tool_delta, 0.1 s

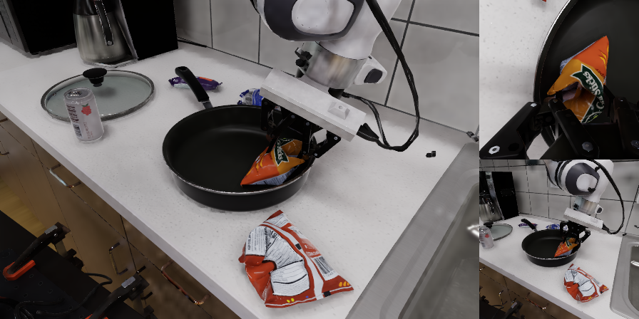R 78 368 503, -26 96 12, -87 -28 40, 47. Camera 423, 0 60 80, 100 0 0

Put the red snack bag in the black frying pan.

R509506453502499506499
